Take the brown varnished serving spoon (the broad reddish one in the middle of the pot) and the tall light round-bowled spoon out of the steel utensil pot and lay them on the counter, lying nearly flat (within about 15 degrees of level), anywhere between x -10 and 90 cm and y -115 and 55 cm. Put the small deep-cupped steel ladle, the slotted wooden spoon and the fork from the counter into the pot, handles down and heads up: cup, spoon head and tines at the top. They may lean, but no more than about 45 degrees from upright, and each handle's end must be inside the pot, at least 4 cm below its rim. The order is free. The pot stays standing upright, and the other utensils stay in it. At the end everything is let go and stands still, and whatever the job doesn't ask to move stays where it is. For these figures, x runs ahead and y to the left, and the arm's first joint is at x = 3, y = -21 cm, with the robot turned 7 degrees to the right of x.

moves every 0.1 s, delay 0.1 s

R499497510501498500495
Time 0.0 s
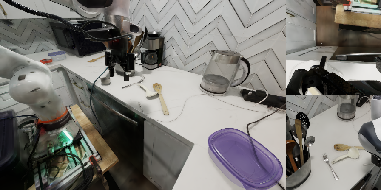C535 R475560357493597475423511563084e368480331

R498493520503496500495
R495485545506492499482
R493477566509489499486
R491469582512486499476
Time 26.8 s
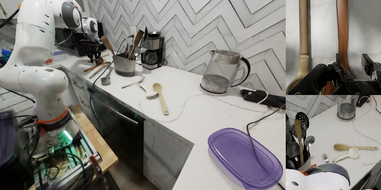C535 R388590508491595469403499525039e398499411

R501456465507535493500
R502465453507541492500
R503472448509545491500
R505476444509547492500
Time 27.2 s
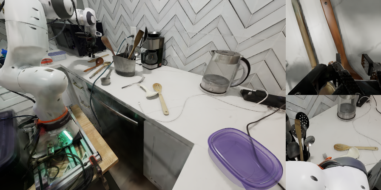C535 R388578501487596477418502557039e397489399

R508481444509548493500
R511484444508548494500
R516489447507549495500
R519493450507549496500
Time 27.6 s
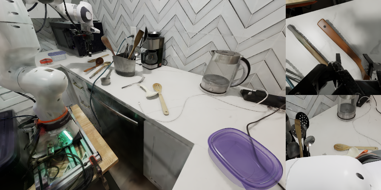C535 R390573489484598489452503588039e395479380

R523498454506549498500
R526502456505549500500
R529504459504550502500
R530506461504550502500
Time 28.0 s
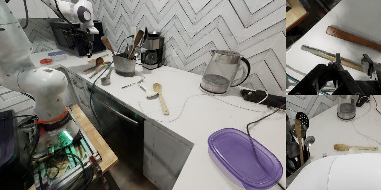C535 R397572478482598498498501600039e394475365

R531507462504549503500
R531507463504549503500
R533507462505549503500
R534506462505549502500
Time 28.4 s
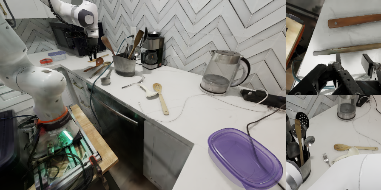C535 R406575469479597508544502590039e391473353

R537507460506549502500
R538507459506549501500
R541507457507549501500
R543507457507549500500
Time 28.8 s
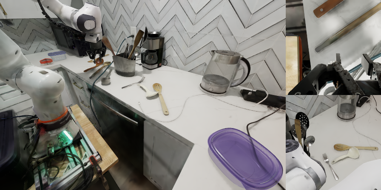C535 R418577460483596520580502560039e387474343

R541507459507545500500
R537506462507541499500
R529513469506533499500
R522519476505527498500
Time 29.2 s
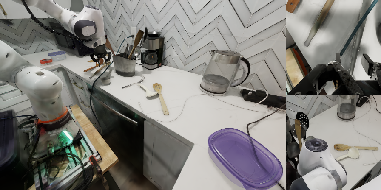C535 R430580450491595530597502523039e381476335

R513523484504518498500
R508525490503511497500
R504517495502507497500
R504510498502505497500
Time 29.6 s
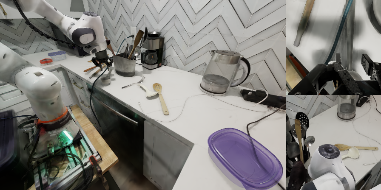C535 R433586446495594532599502511039e379477333

R504504500502503498500
R504502500502503498500
R504501500501503498500
R504501500501503498500
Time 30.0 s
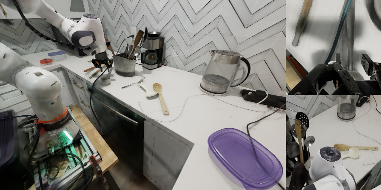C535 R433587446495594533599502510039e379476334

R503501500501502498500
R502501499
hold
hold
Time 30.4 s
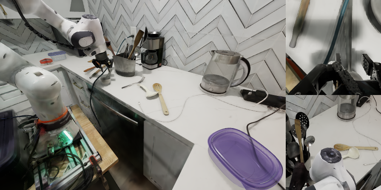C535 R434588446497594534600500508039e379476334

hold
hold
hold
R500508500500500500491
R501516500500499500491
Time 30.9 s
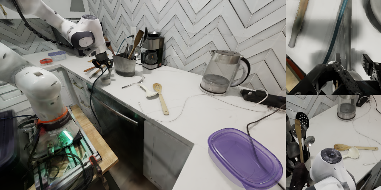C535 R434588446497594534600500508036e379476334

R501524500500499500494
R501529501
R499529503
R498527504500497500500
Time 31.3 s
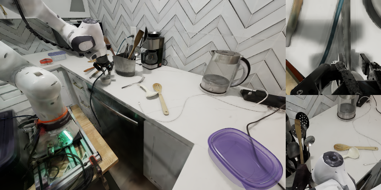C535 R435594445499594534600499506030e381476337

R497519505500497501500
R497512505500496501500
R498506505500496501500
R498503505500497500500
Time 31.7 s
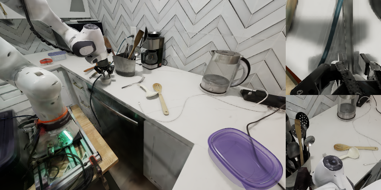C535 R435598445498594534600499506030e383475340

R498502505500497500500
R498502505
R499502504500497501471
R500502503500498501471
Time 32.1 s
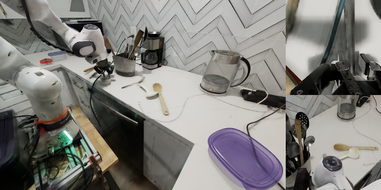C535 R434598445498594534600499508027e384475341

R501501503500499501474
R501500502500500500483
R500500501500500500487
R500500500500500500487
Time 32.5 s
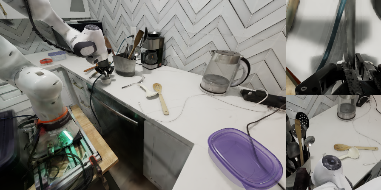C535 R434599446497594534600500509013e385474341

R499500500500500500488
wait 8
R502495490498500500490
R505490480495500500490
R510480461490500499490
R514470443485500498490
R520455438482499497490
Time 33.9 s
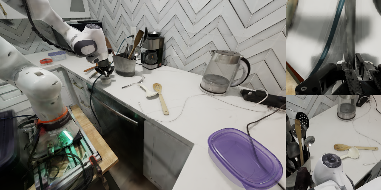C535 R436597440496596528599501511013e381475338

R523444438481499496490
R528430452481494495490
R532420464480490494490
R535418484481482492490
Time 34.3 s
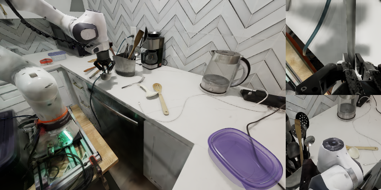C535 R442580428497599512598501518013e373478332

R537421499482475491490
R537429514483468489490
R537437524484463489490
R536441530484460489490
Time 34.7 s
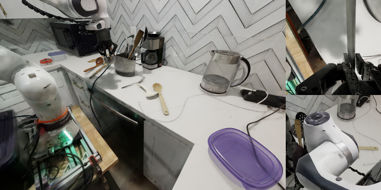C535 R450558432507600502588493547013e374477335

R536442533485459489490
R536441534485459489490
R536440534485459489490
R534441535486459488490
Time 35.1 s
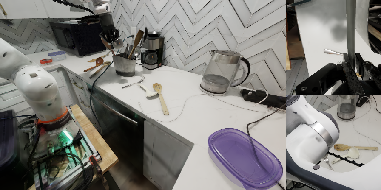C535 R457542444518598498558491581013e381475343

R533443536487459487490
R529448536489459486490
R526452536491459485490
R521459538494459484490
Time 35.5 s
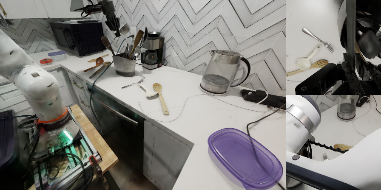C535 R462528457529596502517492598013e386474349

R519464541497458482490
R514473542500458481490
R510479541502458481490
R507485540504458481490
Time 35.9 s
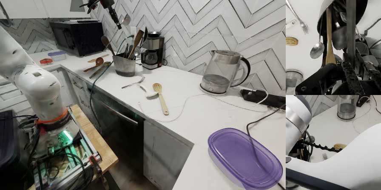C535 R463520473538590520471491595013e388473351

R505490538505458481490
R502492535505459481490
R499493533505460482490
R498494528505465485490
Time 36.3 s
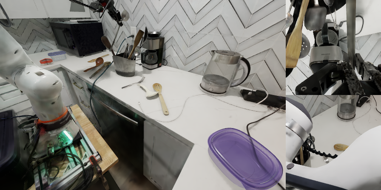C535 R462518488539581543432494573013e390473350

R498494524505470488490
R500495517504477491490
R502495512503483493490
R503496506501490495490
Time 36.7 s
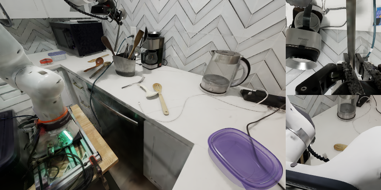C535 R460517495532576557415497552013e392473350

R504496501501494496490
R504497499500497497490
R505497497
R505497497
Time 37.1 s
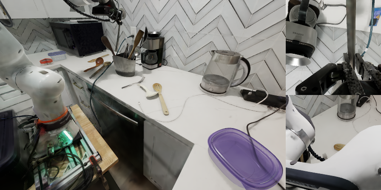C535 R460517497531575558412499548013e393473350

R506497496
R505497497
R503498497
R501498498
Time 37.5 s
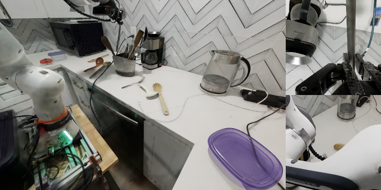C535 R461516496532574559412500548013e393473350

R499499498
R499499498
R499499498
R499499498
R500499498
R500500498
hold
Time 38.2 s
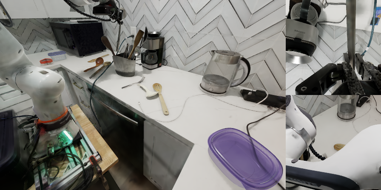C535 R461516496532574559412500547013e393473350

hold
hold
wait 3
R500509499
R500519498
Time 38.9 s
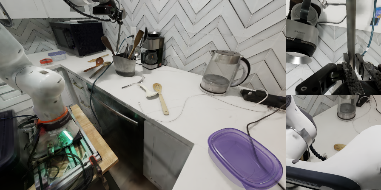C535 R461517496532574559412500547013e393473349

R499534497
R499546497
R500553496
R501556496
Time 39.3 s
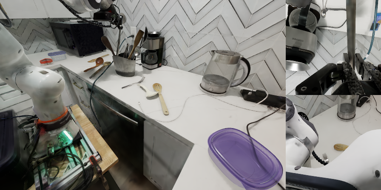C535 R460528495531575559411501546013e393473350

R502554496
R502552496501503500490
R501547494501503500490
R499542493
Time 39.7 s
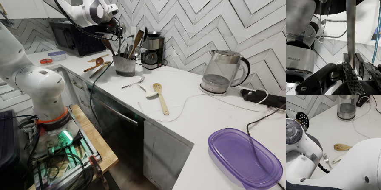C535 R459544493531575559411501546013e393473351

R499535493
R499530493
R500524494
R500521496
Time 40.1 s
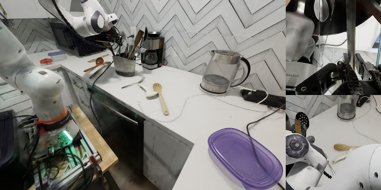C535 R457554489532575559411501546013e393473352

R502514499
R503511499
R504510499
R504510499
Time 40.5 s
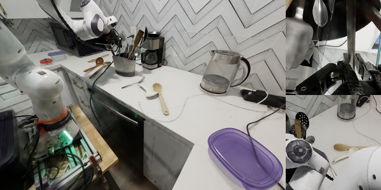C535 R457555489532574560411501547013e393473352

R504508500
R504506501
R504504502500501501515
R504502502500501500515
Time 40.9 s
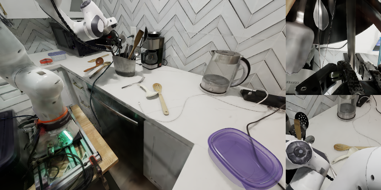C535 R457557489532574559412500548013e393473353

R503501502500501500515
R502499502501500500506
R500498503
R500498503
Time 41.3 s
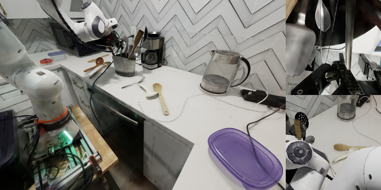C535 R458557489533574559412500548028e393473354

R500498502
R500499502
R500499501
hold
